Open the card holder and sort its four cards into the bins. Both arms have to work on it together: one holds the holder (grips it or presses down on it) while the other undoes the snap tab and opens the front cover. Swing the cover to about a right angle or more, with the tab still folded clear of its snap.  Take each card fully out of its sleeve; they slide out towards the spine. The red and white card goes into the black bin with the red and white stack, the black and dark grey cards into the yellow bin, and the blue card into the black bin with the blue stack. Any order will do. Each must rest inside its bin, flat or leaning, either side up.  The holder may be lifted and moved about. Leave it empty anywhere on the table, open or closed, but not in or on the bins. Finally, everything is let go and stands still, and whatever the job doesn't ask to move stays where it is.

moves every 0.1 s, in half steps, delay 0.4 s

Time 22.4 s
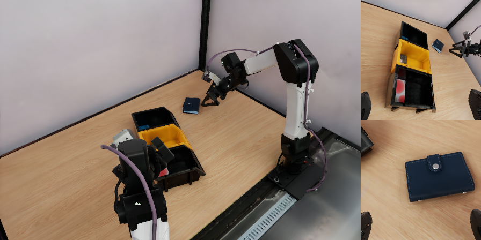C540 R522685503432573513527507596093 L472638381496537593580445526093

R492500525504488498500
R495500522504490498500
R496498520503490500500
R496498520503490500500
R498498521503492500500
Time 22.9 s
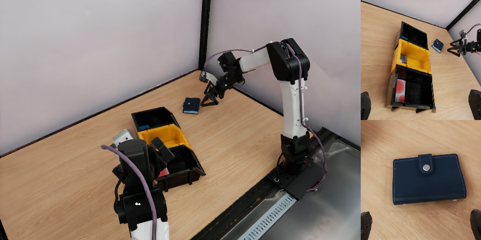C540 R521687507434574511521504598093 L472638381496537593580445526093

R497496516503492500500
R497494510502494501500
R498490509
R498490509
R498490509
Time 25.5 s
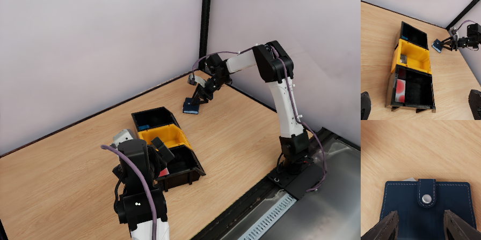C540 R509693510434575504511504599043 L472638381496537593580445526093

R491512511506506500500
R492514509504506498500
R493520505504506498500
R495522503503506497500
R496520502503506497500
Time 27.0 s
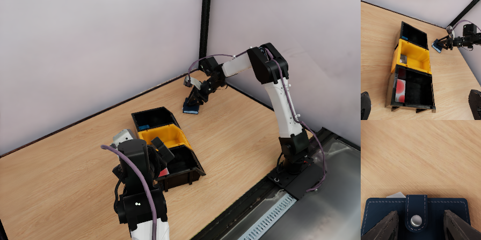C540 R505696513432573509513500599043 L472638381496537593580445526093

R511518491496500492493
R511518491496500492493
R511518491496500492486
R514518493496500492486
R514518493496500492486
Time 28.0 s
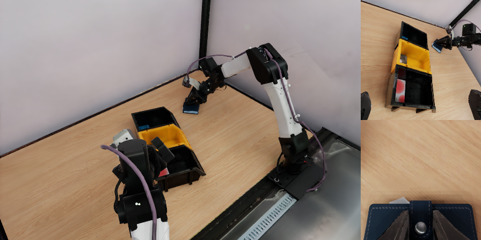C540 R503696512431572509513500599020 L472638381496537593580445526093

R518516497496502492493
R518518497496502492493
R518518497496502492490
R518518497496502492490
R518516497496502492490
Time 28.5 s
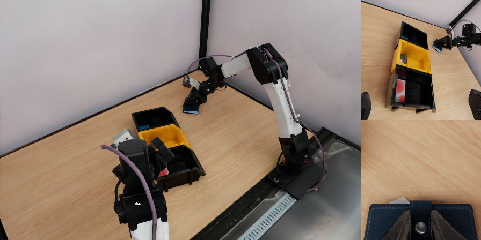C540 R503696512431572509513500599019 L472638381496537593580445526093

R518518497496502492490
R518516497496502492490
R518518497496502492490
R518516497496502492490
R522506495496502492490 L514512520497502495490
R527496496496502492490 L530524539492502491490
R536488489496504492490 L545538559489504485484
R542482481496506492490 L546542573489500482490
R548474475498508493490 L537538574491494482493
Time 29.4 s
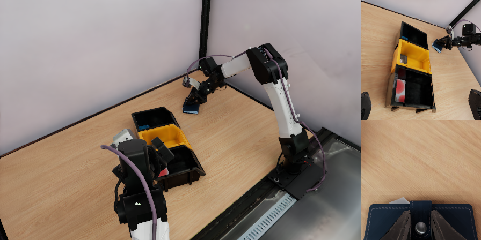C540 R503696512432572509513500599019 L472638381496538593580445526090

R554474464497514495490 L534530574497492482490
R559472458497520497490 L537524574500494482490
R561472452497524500490 L540520576500494482494
R560472451497526503490 L545520577500496482490
R556472453499528504490 L547516577501498480491
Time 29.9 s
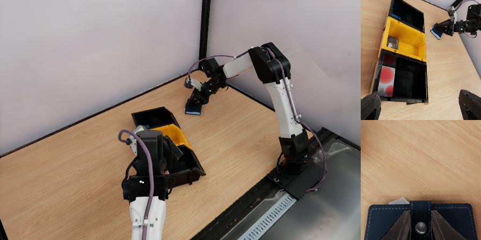C540 R507696509434575511516500599019 L483649392506550587576442528071

R553472456500530506490 L549506581504498480494
R552472455500532506490 L551488585508498478490
R550472456502532507490 L556486589508500478490
R550472456502532507490 L555494586507500477493
R546472455502532507490 L558500583504500477490
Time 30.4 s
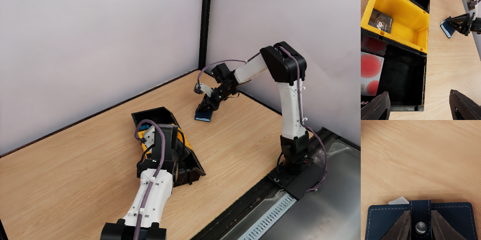C540 R520696497439577519530501595019 L491662403511560579571439536056

R544472454504532508490 L561502583502502476491
R543474452504530508490 L565502584502504476494
R541474458504528508490 L566502583502504476490
R537476463504526508490 L568506581501506474490
R533476468505526510490 L569508579499506473494
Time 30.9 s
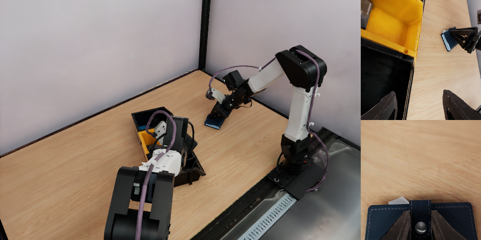C540 R533696485445578531550500587019 L501669419517563576563434540038

R525482477505520510490 L569508579498506475490
R516488485504516508490 L570510578498506475491
R509492492504510508490 L572512576498508475494
R504498495503506505490 L570516575495508475490
R502502494503504505490 L571518574495508475490
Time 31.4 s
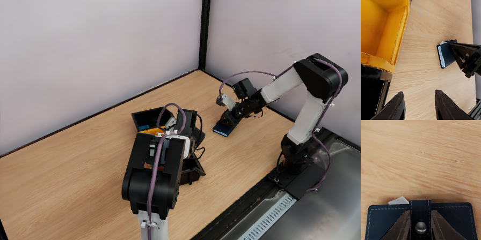C540 R541696476450577538561500579019 L509676431525565572557430544025

R502506494 L571518574495508475494
R501506493 L572520569492508475496
R501506493 L569518561491508477500
R501504493 L561516552491506479500
R501504493 L553516537491506482500
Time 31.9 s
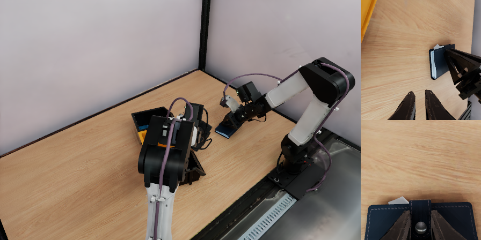C540 R542696476449575543565500576019 L519683446534565568549426546009

R501504493 L540512521492506488500
R501504493 L535510517493506489496
R501504493 L532508514493506489500
R501504493 L533504517495506490500
R501504493 L531506513494506492500
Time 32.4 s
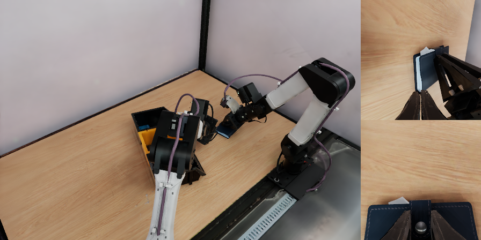C540 R542696476449574544565500576019 L528688456541564565542423548002

R501504493 L531506510494506492500
R501504493 L529506509494504492500
R501504493 L529508509495504493500
R501504493 L528508508495504493500
R501504493 L524504502497506495500
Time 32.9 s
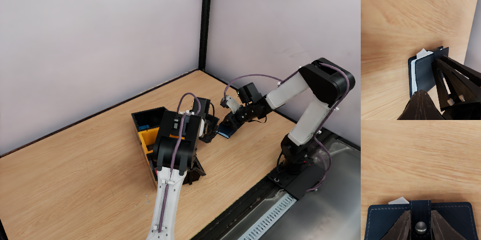C540 R542696476449574544565500576019 L530689460544564563540423550000

R501504493 L521500500497506495500
R501504493 L518496497498504496500
R501504493 L517494499498504496500
R501504493 L517496499
R501504493 L517496499
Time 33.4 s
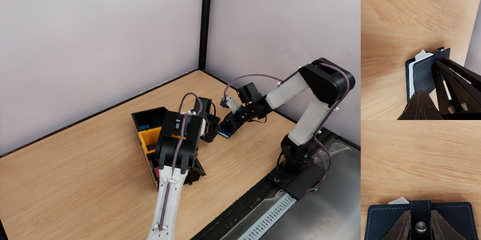C540 R542696476449574544565500576019 L532691462546564562539423551000

R501504493 L516496500
R501504493 L511500499
R501504493 L504502498
R501504493 L500504497
R501504493
R501504493
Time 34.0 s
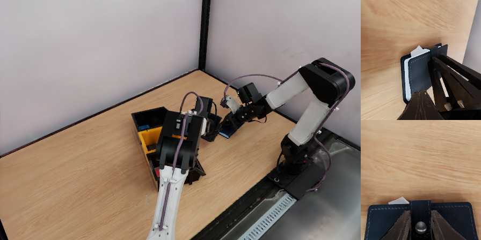C540 R542696476449574544565500576019 L534690462548563561538423550000

R501504493
R501504493 L511498509
R501504493 L523498519
R501504493 L535500527500502500500
R501504493 L539506528
R501504493 L525522516
R501504493 L509534508
R501504493 L497540500
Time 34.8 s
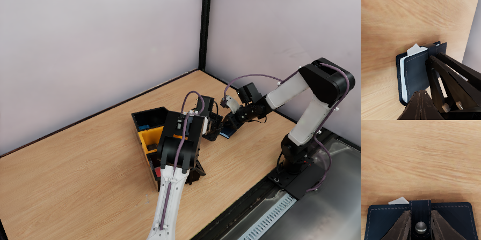C540 R542696476449574544565500576019 L537690464549563560538422550000

R501504493 L493538502
R501504493 L491538498
R501504493 L491540495
R501504493 L491536492
R501504493 L489544485
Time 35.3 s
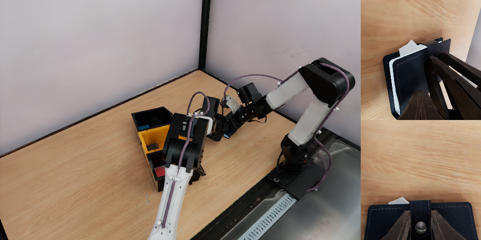C540 R542696476449574544565500576019 L541695465550564558539424551000

R501504493 L486552480496496505500
R501504493 L485558477492496506500
R501504493 L484562473489496507500
R501504493 L483566470488496508500
R501504493 L483572467485496508500
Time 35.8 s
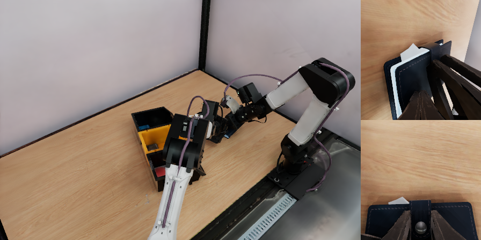C540 R542696476449574544565500576019 L542696466551559562537419546000

R501504493 L481576463484496510500
R501504493 L481580460481498510500
R501504493 L481582460480498512500
R501504493 L481580460478498510500
R501504493 L481580460477496512500
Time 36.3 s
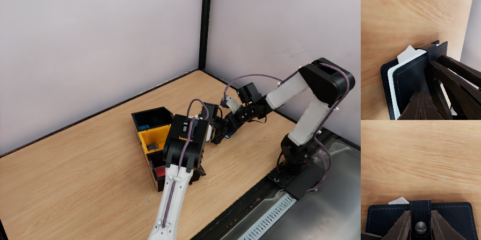C540 R542696476449574544565500576019 L542696467552556565536417543000

R501504493 L481582460477496512500
R501506493 L481582460477496512500
R501504493 L481580460477496512500
R501504493 L481582460474498512500
R501504493 L481582460474498512500
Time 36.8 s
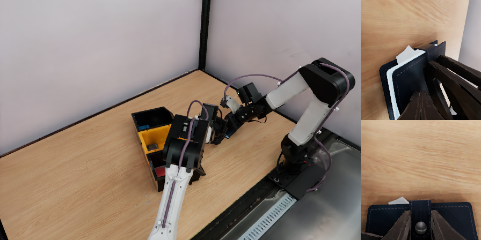C540 R542696476449574544565500576019 L542696467553554566535416541000

R501504493 L481582460474498512500
R501502496 L480582459474496512500
R500500497 L478582461476496513500
R500496500492500494490 L478582461476496513500
R500494500486500488490 L481582460474496512500
R501490498477500478490 L481582460474496512500
R503488497471500470490 L481580460474498512500
R503486497466500463490 L481580460474498512500
R503486497464500462490 L481582460474498512500
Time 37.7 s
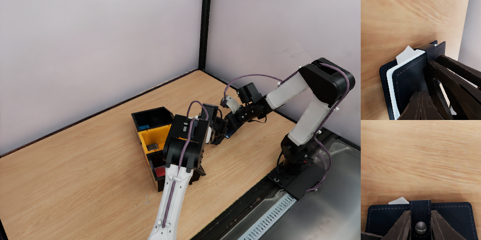C540 R542696476450575543565500576019 L542696467553554566535416541000

R503484497466500463490 L480582459476496513500
R503484497466500463490 L478582461476496513500
R503486497469500466490 L478582461476496513500
R501486498470500467490 L481582460474498512500
R501486498474500472490 L481582460474498512500
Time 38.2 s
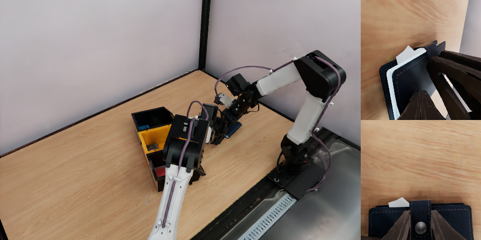C540 R541695477468590528565500576019 L542696467553554566535416541000

R501486498475500474490 L481580460474498512500
R503486497483500483490 L481582460476496513500
R504486495488500490490 L480582459476496513500
R507486495495500496490 L480582459476496513500
R504486498 L481582460474498512500
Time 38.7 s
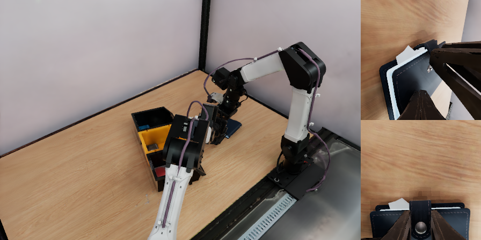C540 R540695478487598512565500576019 L542696467553554566535416541000

R504486498 L481582460474498512500
R504486498 L481582460474498512500
R504486498496500499514 L480582459474496512500
R503486497496500499514 L480582459476496513500
R501488498497500500512 L480582459476496513500
R490490505 L478582461476496513500
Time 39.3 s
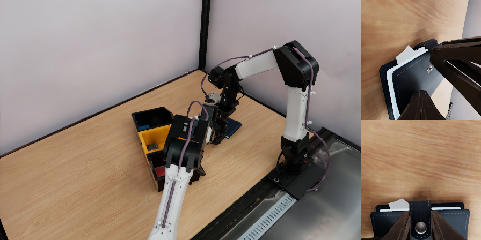C540 R540695478490599509565500576019 L542696467553554566535416541000

R484492513506500508500 L480578462476496513500
R483492514506500508500 L480578462474496512500
R484494515506500508500 L480578462474496512500
R486494514506500508500 L480578462474496512500
R488496511505500507500 L480578462474496512500
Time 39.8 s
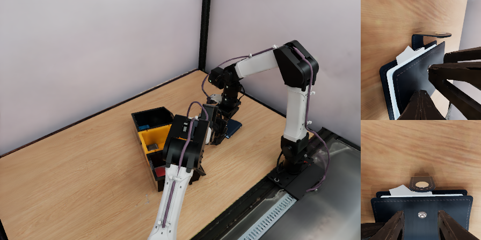C540 R542694475495600504565500576031 L542696467553553566535415540000

R492498506 L480578462474496512500
R496498502 L480578462474496512500
L480578462474496512500
L480578462474496512500
L480578462474496512500
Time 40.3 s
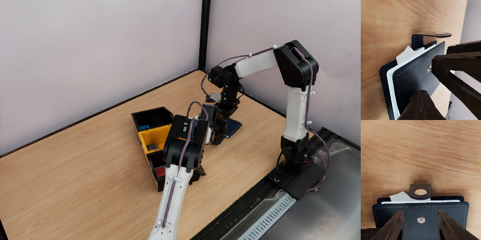C540 R541694477492599507565500576031 L542696467553553566535415540000

L480578462474496512500
L480578462474496512500
L480578462474496512500
L480578462474496512500
R504500495506500508485 L480578462474496512500
R508502494514500517485 L480578462474496512500
R512506489519500524487 L480578462474496512500
R512508492522500527500 L480578462474496512500
R503508503519500521484 L480578462474496512500
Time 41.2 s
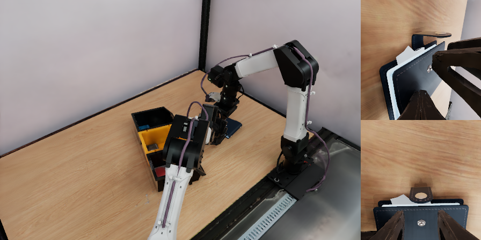C540 R540694478491599507565500576027 L542696467553553566535415540000

R497508510512500513486 L480578462474496512500
R481508523511498512494 L480578462474496512500
R471512531511498512500 L480578462474496512500
R465518536512498513500 L480578462474496512500
R460524537514500514500 L480578462474496512500
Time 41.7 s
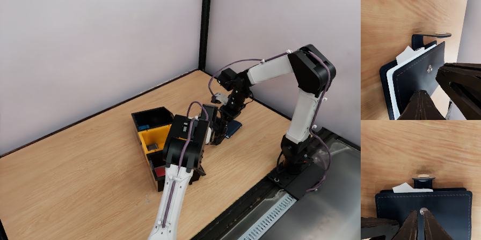C540 R543693475479596518565501576000 L542696467553553566535415540000

R464534533511500512500 L480578462474496512500
R470540527508500512500 L480578462474496512500
R475544523508500509500 L480578462474496512500
R480548520506500508500 L480578462474496512500
R485536511503500505500 L480578462474496512500
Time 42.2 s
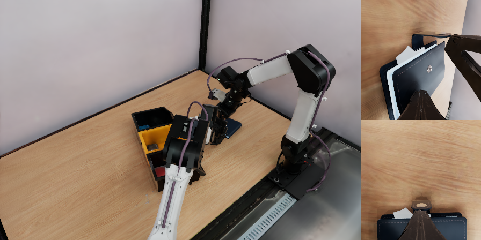C540 R537692481470592526565500576000 L542696467553553566535415540000

R491526508 L480578462474496512500
R499518504495500496500 L479560466474496512500
R507516504488502487500 L478540471474496512500
R515512504480502478500 L475512476474496512500
R518502507473500470500 L473486482474496512500
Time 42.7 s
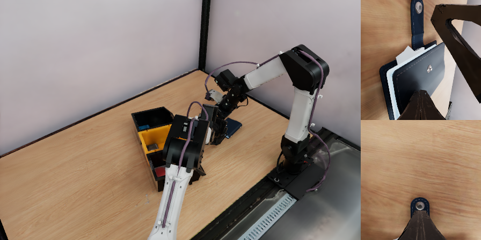C540 R533696484465589530565500576000 L542696467553553566535415540000

R526498506469500463500 L469466490477496512500
R540504502464500456500 L470446498482498511500
R549510495461500454500 L470446511489498509500
R556512490459500449500 L467442527498498506500
R555512484462500452500 L467444542505498504500
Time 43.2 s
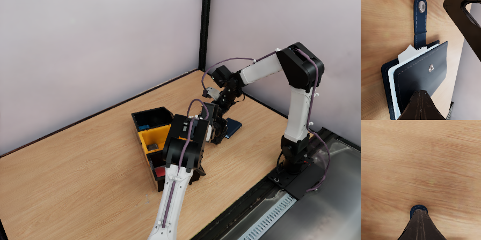C540 R531693487471593523565501576000 L542696466552559562537419546000

R553512484467498456500 L469452552509500502500
R548516480472542468500 L470470554509500502500
R542518481477586478500 L473488548506502502500
R537520484482626484500 L474492546
R529518491486642486500 L477484546507504501500
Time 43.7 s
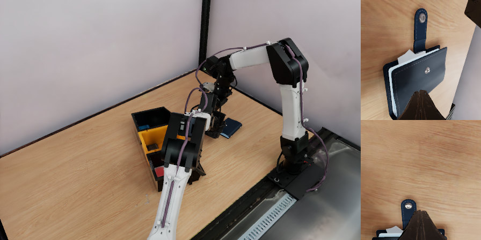C540 R534689490490599506566502575000 L537690470548565559538424553000

R524518497489616488500 L482474537508504499500
R521518500492622488500 L483470533508504499500
R520518501493622489500 L485470530508504499500
R520518501493608489500 L490470528510504501500
R519518503493620489500 L489474522510504501500
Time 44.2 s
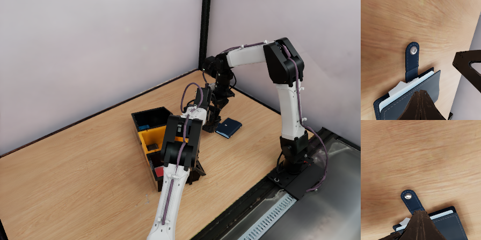C540 R536690487495600501597505524000 L534693477548566558538425554000

R520518501493634489500 L488476514507504501500
R523520498485610490500 L491472513510504501500
R528522495478578492500 L491468516511502499500
R526522494478544492500 L491466516511502499500
R527524486473526495500 L491468516511502499500
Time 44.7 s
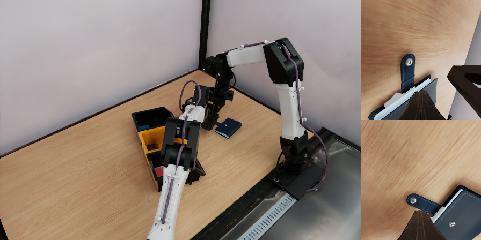C540 R536690487495600501594505466000 L534693478548567557539426555000

R525524479469516497500 L496470515511502499500
R521522478474510496500 L499478510508502499500
R520520483478508495500 L503484505
R514518483485504493500 L505486504
R512518486487502491500 L505486504
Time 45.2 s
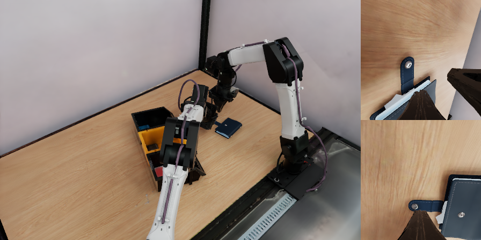C540 R538690487493600494579502439000 L532691480548566558539425553000

R513518488488502492500 L504488501
R512518489488502492500 L504490501
R512516489491502492500 L503492500
R511510493494502495500 L503492500
R507502498 L500494500
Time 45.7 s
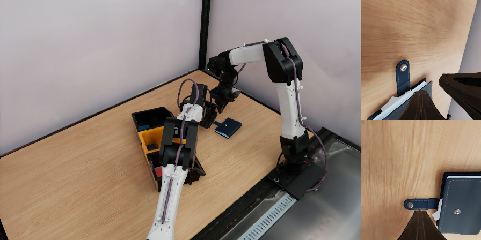C540 R540691486493599489578499437000 L532690480549564559539423551000

R504498501 L500494500
L500494500
L500494500
L500494500
L500494500
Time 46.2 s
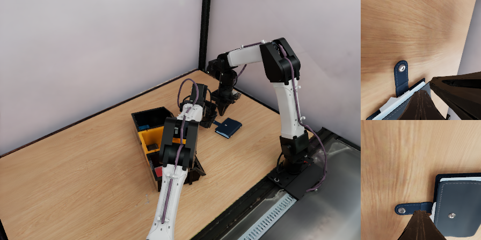C540 R541693485495599485577494437000 L532690481549564559539423551000

L500494500
L500494500
L500494500
L500494500
L500494500
L500494500
L500496500
L500494500
L498496499
L500496500
L500496500
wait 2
R500512503 L508500512
R502524501 L516506524
R502534501 L518524526
R506542500498498499500 L515584513490502502500
R506548490494496498500 L510646495480502504500
R503542487494496498500 L509644489479502503500
R503544487494496498500 L509632487482502503500
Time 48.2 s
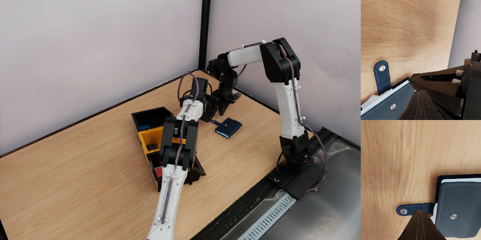C540 R541694487494599488577496436000 L533677485550558565538418544000

R503544487494496498500 L509618487485502503500
R503546487494496498500 L509624487487502502500
R503542487493496496500 L507634482487502502500
R503536487493496496500 L505642475486502501500
R503530487493496496500 L505624478487502502500
